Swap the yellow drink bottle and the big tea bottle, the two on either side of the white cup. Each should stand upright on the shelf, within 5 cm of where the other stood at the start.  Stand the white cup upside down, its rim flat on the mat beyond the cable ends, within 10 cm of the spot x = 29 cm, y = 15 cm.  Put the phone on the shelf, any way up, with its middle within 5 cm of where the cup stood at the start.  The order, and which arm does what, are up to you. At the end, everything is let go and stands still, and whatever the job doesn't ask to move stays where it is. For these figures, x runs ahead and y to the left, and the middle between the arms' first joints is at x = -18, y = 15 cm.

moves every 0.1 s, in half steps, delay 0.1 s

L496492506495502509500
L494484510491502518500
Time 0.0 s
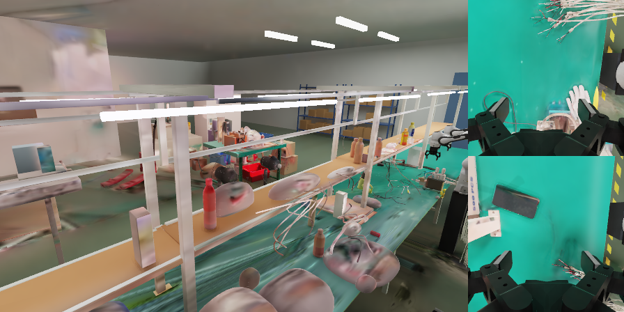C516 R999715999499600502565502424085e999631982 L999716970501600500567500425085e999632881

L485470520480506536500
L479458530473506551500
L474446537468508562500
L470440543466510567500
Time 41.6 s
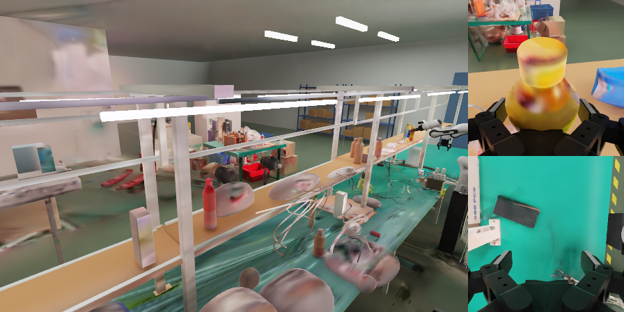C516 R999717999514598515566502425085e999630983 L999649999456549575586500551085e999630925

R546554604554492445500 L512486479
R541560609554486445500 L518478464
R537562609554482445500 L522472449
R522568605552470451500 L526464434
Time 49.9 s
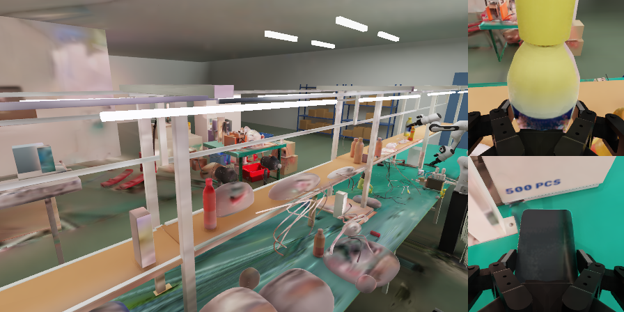C516 R999777999477576560593499537072e999630999 L999629999448550569580501560065e999627921

R512488488 L494474496
R511488490 L495476498
R508490494 L498484501
R505492496 L501494502
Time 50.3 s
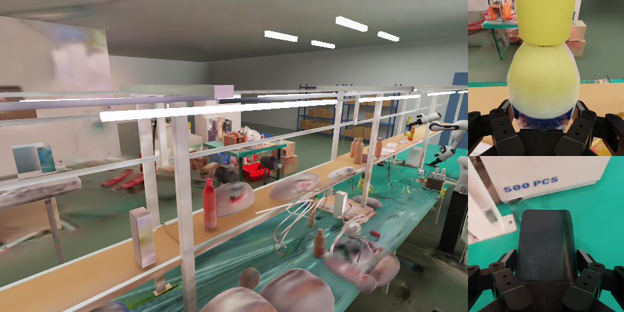C516 R999776999477577560593500535072e999630999 L999626999447550568579500561065e999627922

hold
hold
hold
R497504504
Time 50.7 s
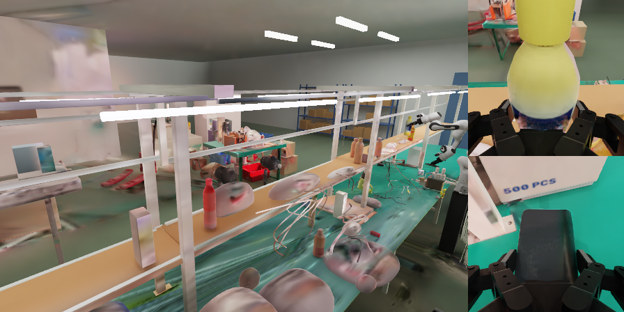C516 R999775999477577560594500535072e999629999 L999625999447550568579500561065e999627922

R497504504
R497504504
R497504504
R497504504
R497504504
R497504504
R495498480 L484502481
R491492458 L469502464
R479482415503500501490 L441500428
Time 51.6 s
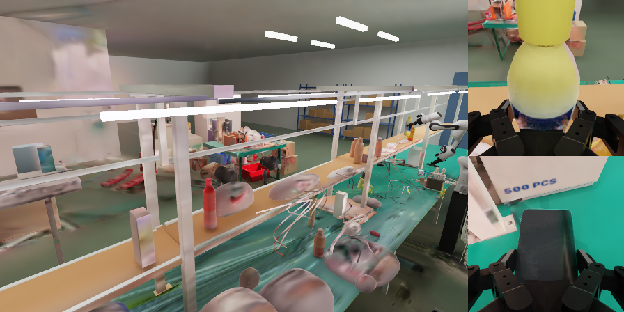C516 R999775999477577559593500536072e999628999 L999626999446550567578500563065e999627921

R470470377 L422498402
R439462359519498502490 L408500382
R415456357533496504490 L400500375502504499490
R401434377546494504490 L398502376
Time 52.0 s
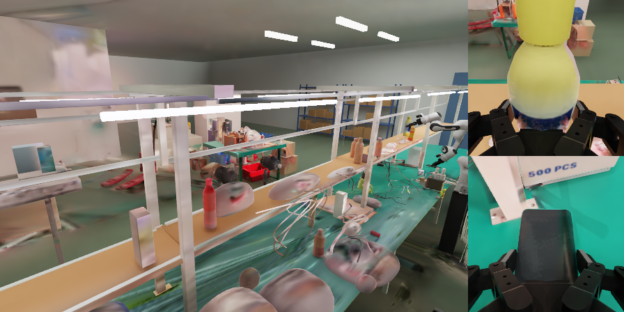C516 R999774999475576560593501538072e999627999 L999625999444551566576501565065e999626918

R397416396548494503490 L399502378503506501490
R411384425545496501490 L408502391503508501490
R422356444540498501490 L415500401503508501490
R434334461535500499490 L440514436503508501490
